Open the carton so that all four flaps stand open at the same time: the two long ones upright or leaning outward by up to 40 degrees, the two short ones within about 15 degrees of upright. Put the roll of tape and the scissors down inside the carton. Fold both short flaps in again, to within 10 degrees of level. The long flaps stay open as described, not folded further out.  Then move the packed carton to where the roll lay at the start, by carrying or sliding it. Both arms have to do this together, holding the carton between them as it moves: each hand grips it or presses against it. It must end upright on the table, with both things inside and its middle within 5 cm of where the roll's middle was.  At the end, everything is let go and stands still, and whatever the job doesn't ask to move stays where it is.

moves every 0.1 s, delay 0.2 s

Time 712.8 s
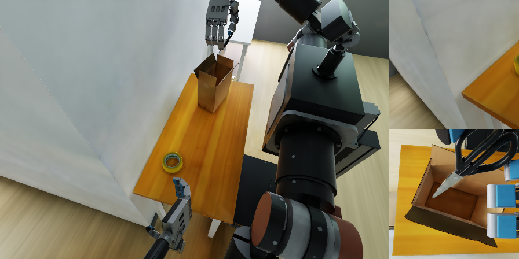C553 R538623497521595523570469565042e585566514 L464689296412534535536498593144e517675241

R501514500
R501510500
R501509501
R500512501
R500514500
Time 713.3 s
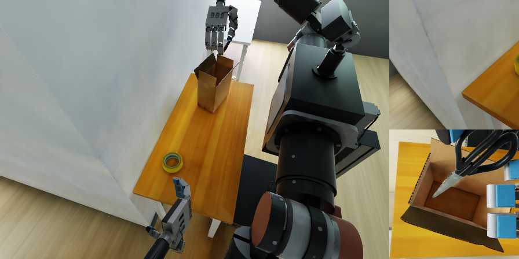C553 R538630497521595523570469565042e585567515 L464689296412534535536498593144e517675241

R501514500
R501513500
R501513500
R500514500
R500510500
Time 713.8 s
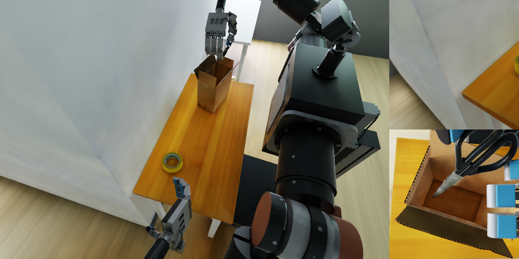C553 R538638497521595523570469565042e584569516 L464689296412534535536498593144e517675241

R501510500
R500513501
R500513501
R501513500
R501514500
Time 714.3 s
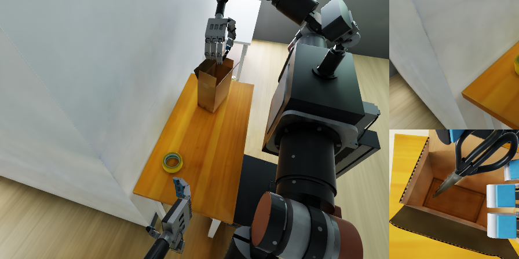C553 R538644498521595523570469565042e582572517 L464689296412534535536498593144e517675241

R500514500
R500513500
R501509500
R501510500
R500513500
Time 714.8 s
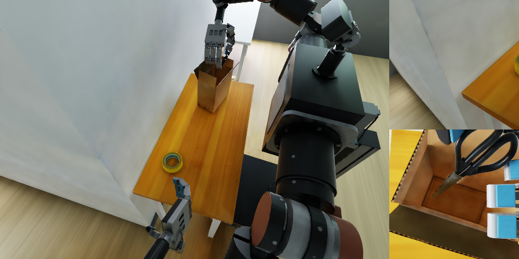C553 R538651498522595523570469565042e581575517 L464689296412534535536498593144e517675241

R500513500
R500513500
R501514500
R501514500
R500513500
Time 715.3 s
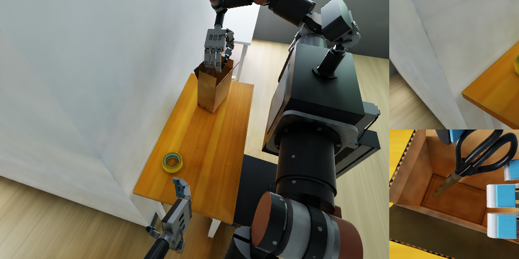C553 R538658498521595523570469565042e579578518 L464689296412534535536498593144e517675241

R500509500
R501510500
R500513499
R500513499
R500513500
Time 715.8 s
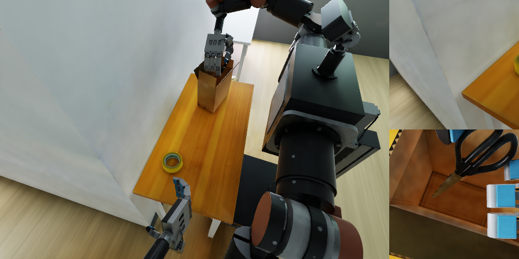C553 R539664498521595523570469565042e577582519 L464689296412534535536498593144e517675241

R500514500
R501512499
R501512499501500500500
R500513500
R500513499
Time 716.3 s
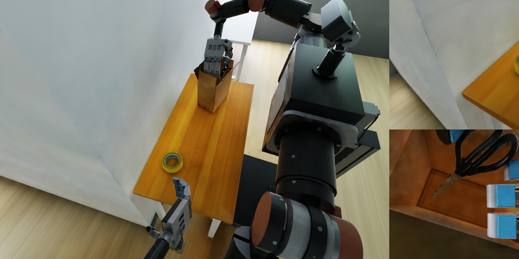C553 R539672498521595523570468564042e576587519 L464689296412534535536498593144e517675241

R500513499
R500513499
R500510499
R500510499501500501500
R499512499
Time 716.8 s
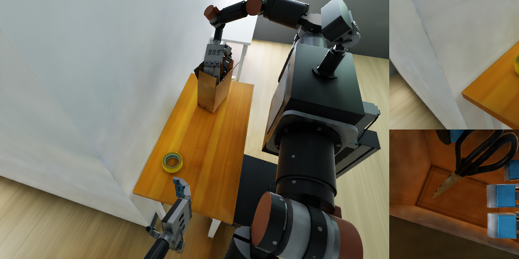C553 R539679497522595524570468564042e574591519 L464689296412534535536498593144e517675241

R500513499
R500513499500500501500
R499513499501499502500
R499513500
R500513499501500501500
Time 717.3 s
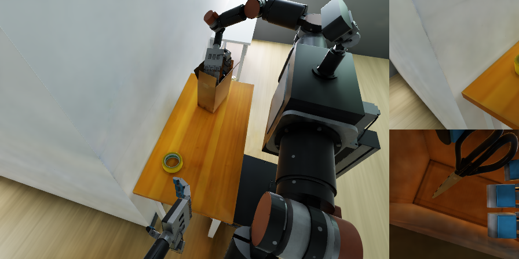C553 R538685497519595525570469564042e573594519 L464689296412534535536498593144e517675241

R500510499
R500509500500499500500
R499512500501498501500
R500510500
R500510500501499501500
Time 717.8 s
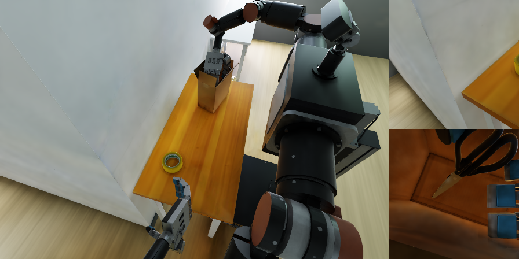C553 R538692497517595527570469565042e572598519 L464689296412534535536498593144e517675241

R500512501
R500509501501499501500
R500503500501500500527
R501500499500500500527
R500500500500500500509
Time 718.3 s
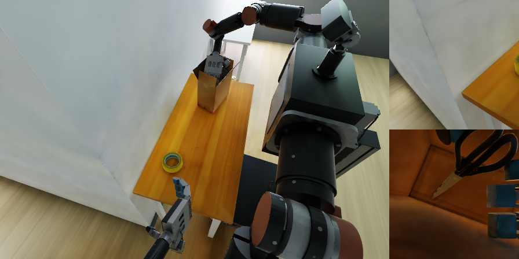C553 R538697497515595529569469565049e571602518 L464689296412534535536498593144e517675241

hold
hold
hold
R500494500
R500488500499501499500
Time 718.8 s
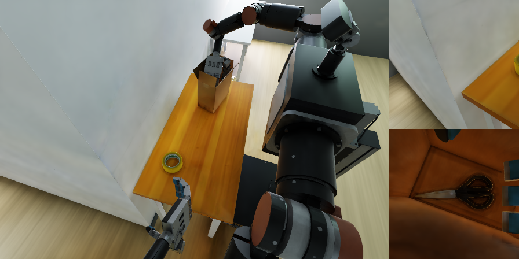C553 R538697497515594529569469565063e571601518 L464689296412534535536498593144e517675241

R500486500498502499500
R500489500
R500489500499501499500
R500487500
R500486501
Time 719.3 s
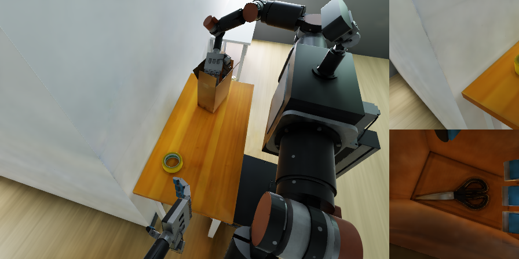C553 R538691497517595527570469564063e572598519 L464689296412534535536498593144e517675241

R500486501
R500486501499500499500
R500486501
R500492501
R500491500500501499495
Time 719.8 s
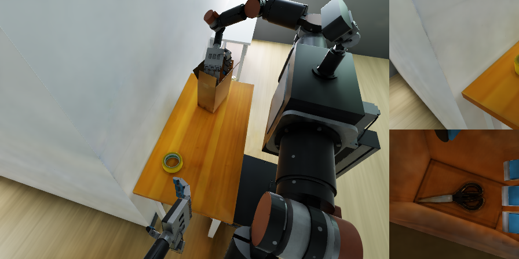C553 R538683497519595526570469564063e573593519 L464689296412534535536498593144e517675241

R500488500500501499495
R500487501
R501486501
R500486501
R500486501499500499500
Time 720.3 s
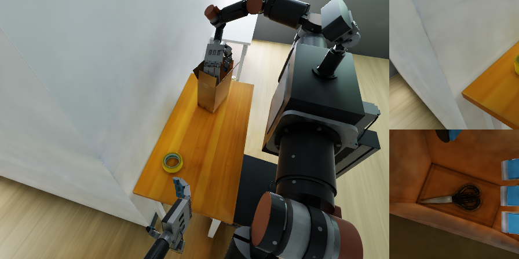C553 R538677497519595525570468564060e575589519 L464689296412534535536498593144e517675241

R500487501
R500488501
R500487500
R499486500
R499486501
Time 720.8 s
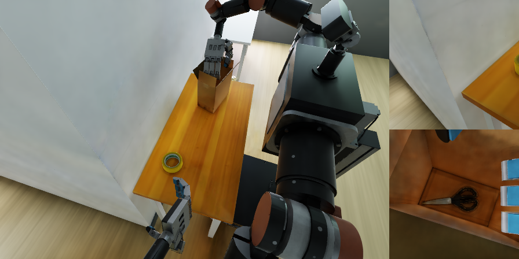C553 R539670498520595524570468564060e576584519 L464689296412534535536498593144e517675241

R500486501501501500500
R500486500
R499486500
R499491500
R500491500
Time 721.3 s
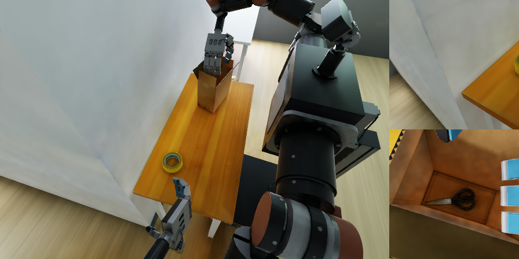C553 R539662498521595525570468563060e579579518 L464689296412534535536498593144e517675241

R500487500
R499486500501500500500
R499487500
R499486500501501500500
R499486501
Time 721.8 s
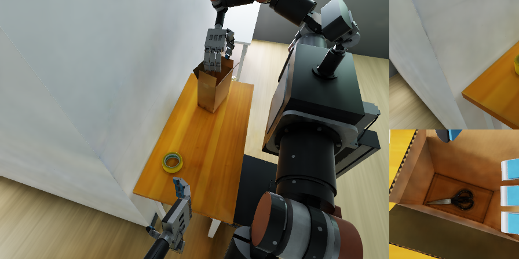C553 R538656498521594526570467563060e580575517 L464689296412534535536498593144e517675241

R499487501
R499490500
R500495500
hold
hold
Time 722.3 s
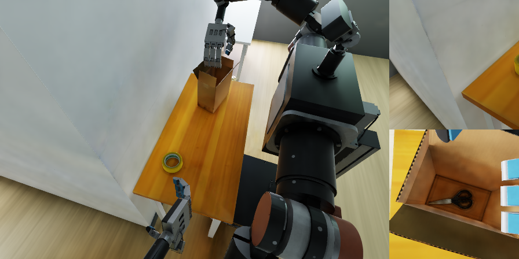C553 R538650498521594526571467562060e582572516 L464689296412534535536498593144e517675241

hold
L499502502500498499500e500501502
L496507508501494495500e502504508
L493513516502488489500e503508516
L491518524503483484500e505511524
L492521532505480481500e507512530
